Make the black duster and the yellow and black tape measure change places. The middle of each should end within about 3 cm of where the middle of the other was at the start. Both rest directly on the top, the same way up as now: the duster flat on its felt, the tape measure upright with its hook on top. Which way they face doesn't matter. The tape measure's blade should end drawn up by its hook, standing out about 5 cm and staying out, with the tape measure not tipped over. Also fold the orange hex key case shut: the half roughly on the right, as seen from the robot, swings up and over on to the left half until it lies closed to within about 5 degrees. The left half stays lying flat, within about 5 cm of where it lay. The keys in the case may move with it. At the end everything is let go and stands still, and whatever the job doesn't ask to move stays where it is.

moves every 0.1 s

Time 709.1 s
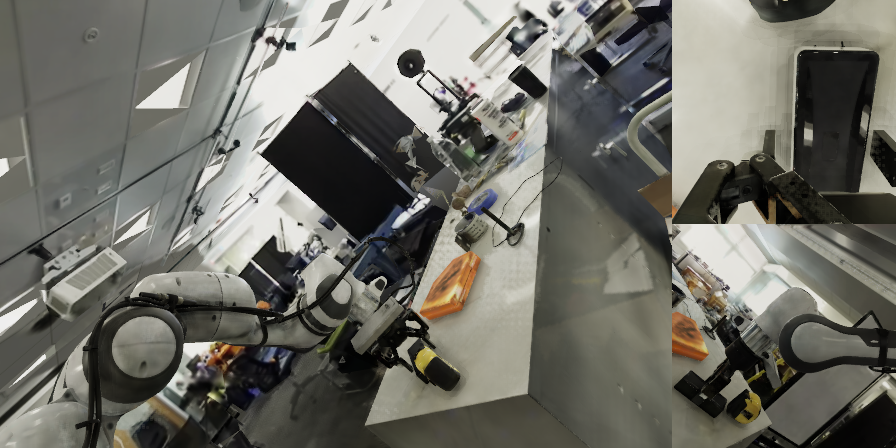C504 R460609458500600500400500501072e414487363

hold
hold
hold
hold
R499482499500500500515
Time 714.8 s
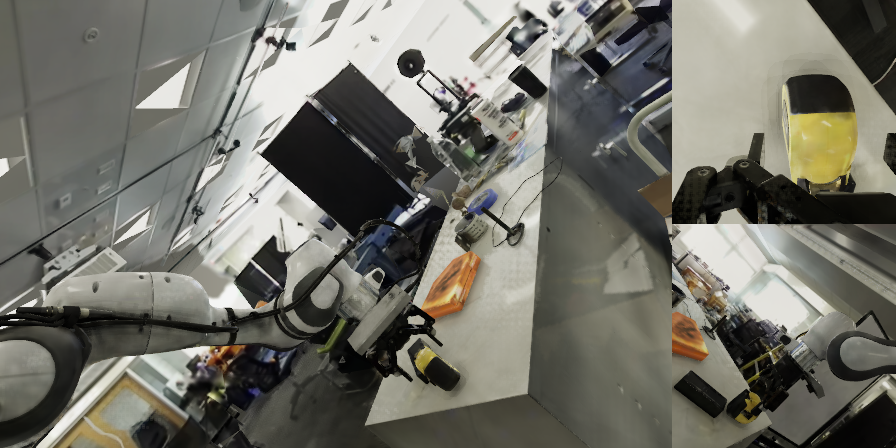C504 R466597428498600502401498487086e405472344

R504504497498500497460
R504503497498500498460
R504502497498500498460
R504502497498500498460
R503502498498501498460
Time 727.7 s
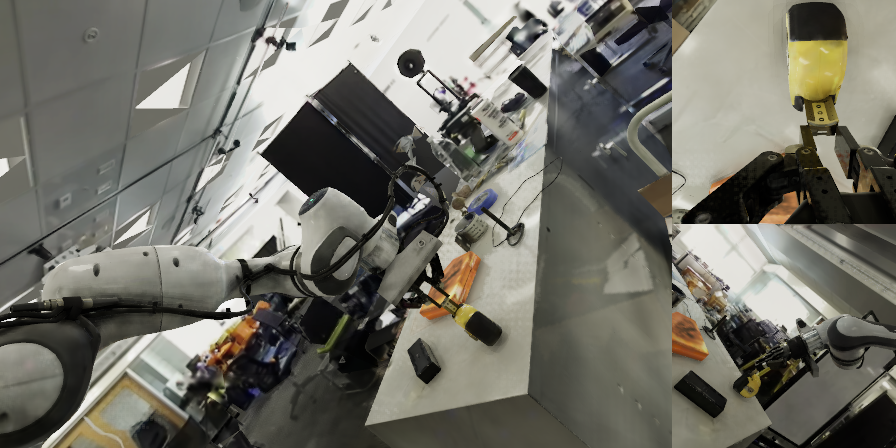C504 R494582437503595532401506490023e413474340

R497483496
R497483496
R497485496
R497489496
R497495496
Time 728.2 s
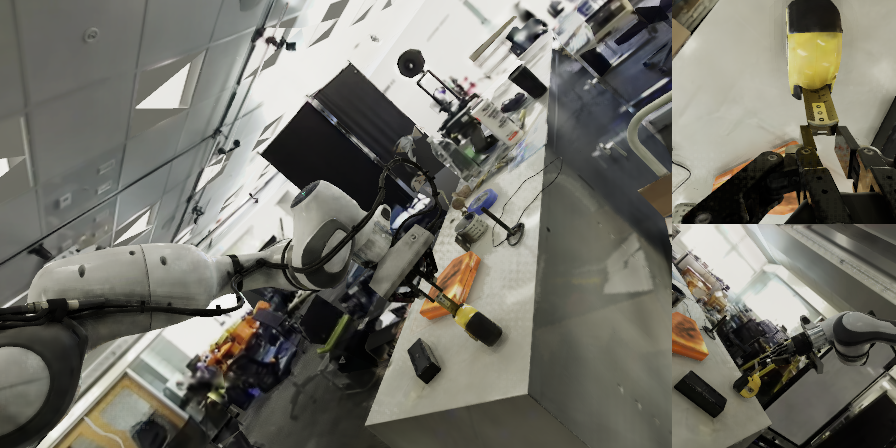C504 R494577436503595532401506492023e412473340

R497501497
R497504498
R498506498
R498506498
R498506498
R497505499
R498505499
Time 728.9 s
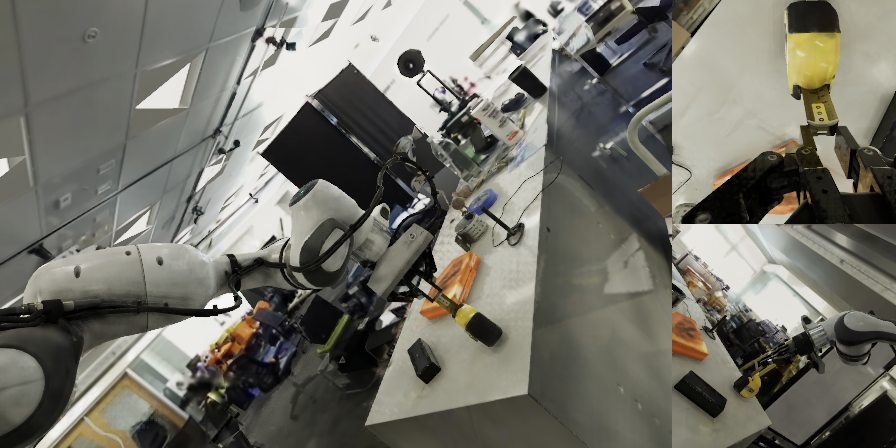C504 R494577436503595532400505492023e411473339

R498504500
R498503501
R499502502
R499500502
R500499502
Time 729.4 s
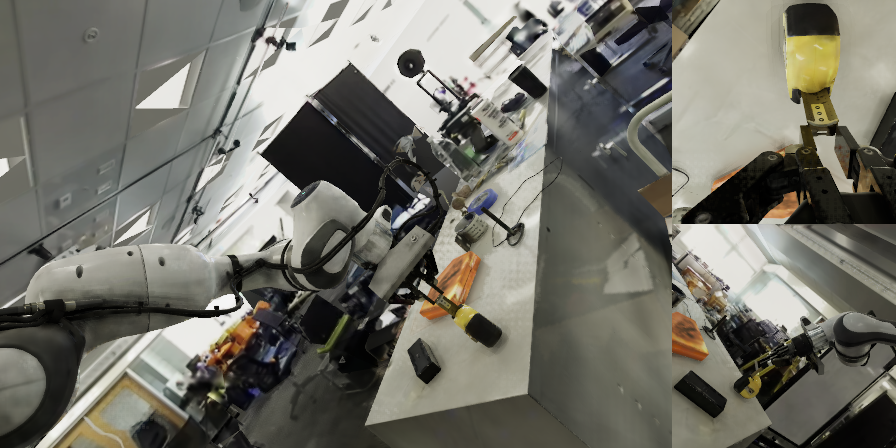C504 R493578435502595531400505492023e411473339

R500499502
R500499502
R500499502
R500499502
R500499502
R500499502
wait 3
R501499501500500500521
R501499501500500500521
R501499501500500500521
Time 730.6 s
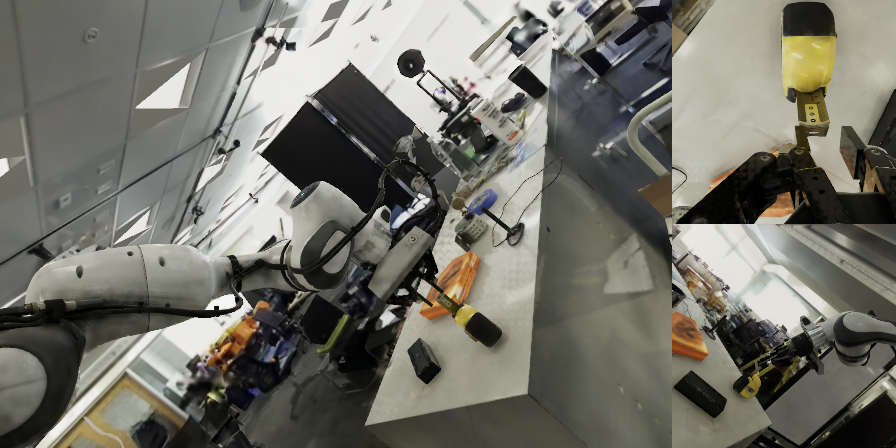C504 R493578436502595532400505492035e411473339

R502499500500500500514
R503499499
R503499498
R503499498
R503499499
R503499499
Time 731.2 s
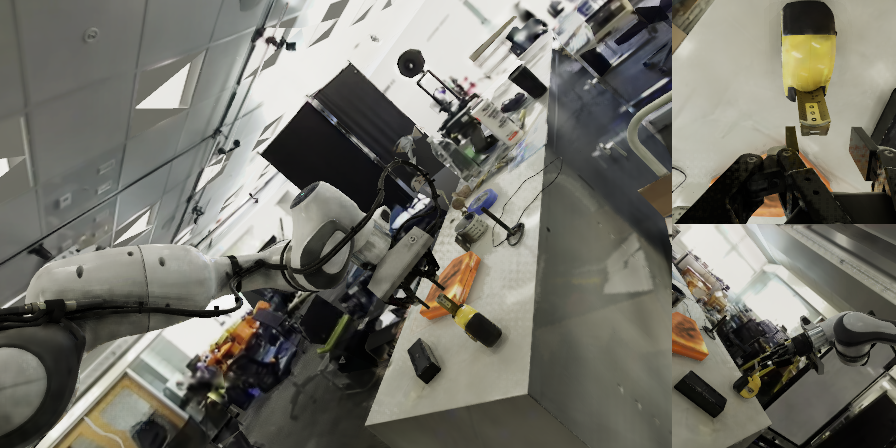C504 R493578436502595531400505492044e411473339

R503499499
hold
hold
R500488501
R500476501
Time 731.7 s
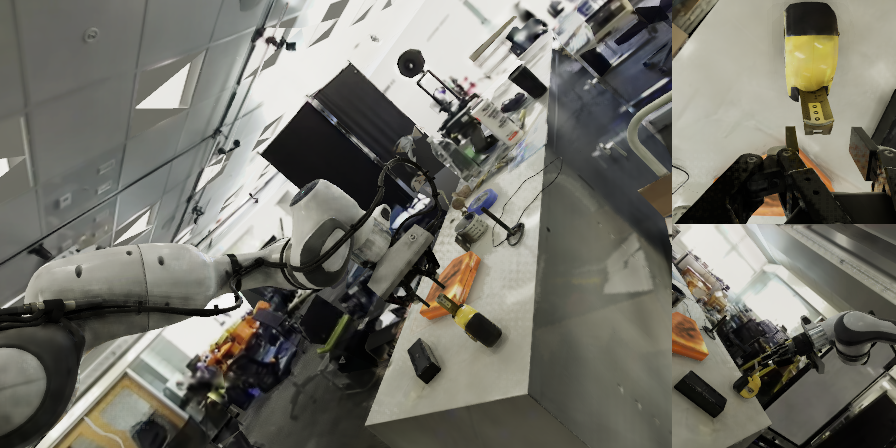C504 R494577436502595531400505492044e411473339

R499464500
R498457499
R497466498
R497479497
R496491496
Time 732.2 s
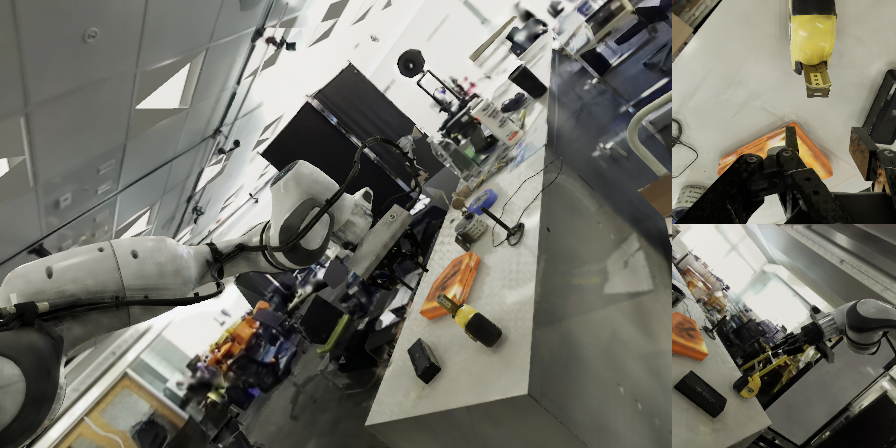C504 R494566437502595531401505491044e408471338

R497498497
R497500497
R497500497
R497500498
R497500498
R497500498
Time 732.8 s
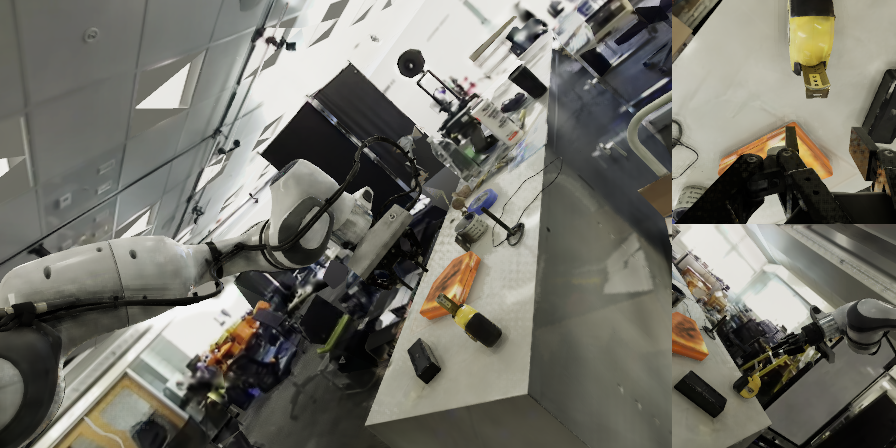C504 R494565436502595532400504492044e408471338

R497500498
R497500498
R498499499
hold
hold
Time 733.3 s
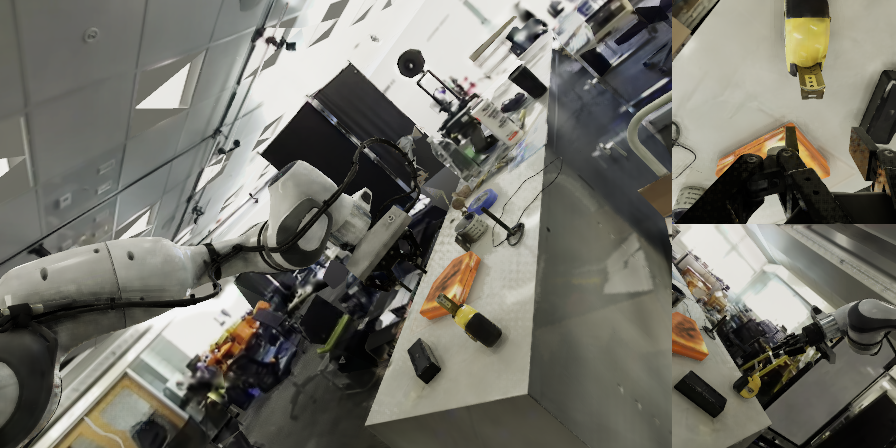C504 R493565436501595531400504491044e407471338

hold
hold
hold
hold
hold
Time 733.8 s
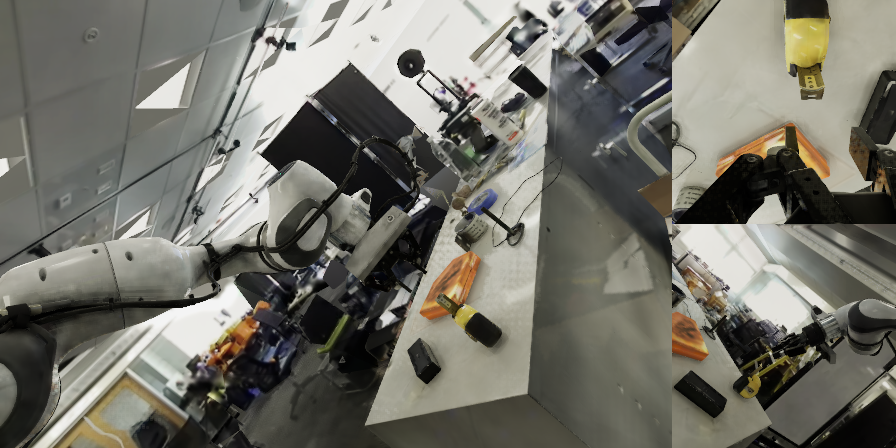C504 R493565435502595531400504492044e407471338

hold
hold
hold
hold
hold
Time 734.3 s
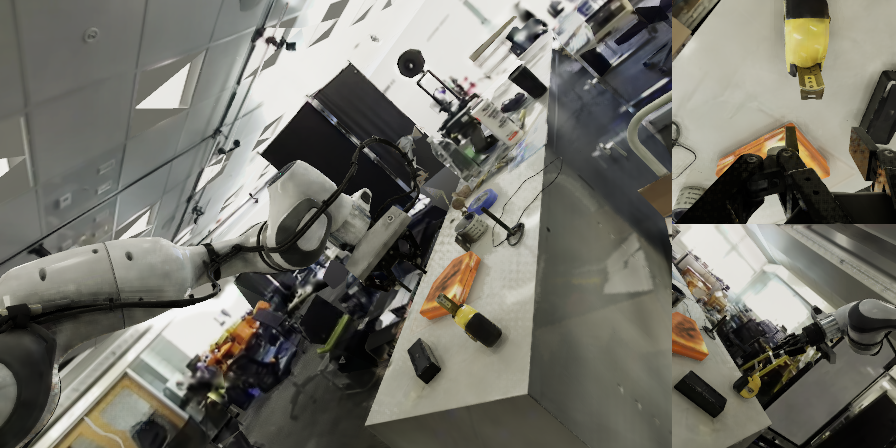C504 R493565435502595531400504492044e407471338

hold
hold
hold
hold
hold
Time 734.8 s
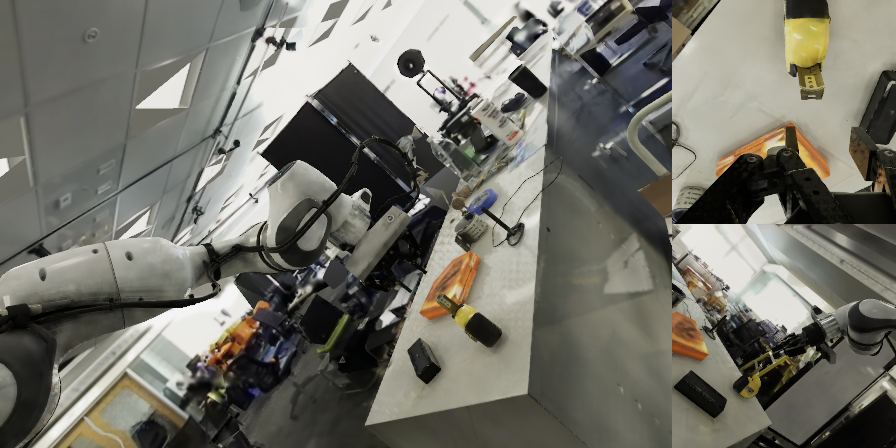C504 R493565435502595531400504492044e407471338

done
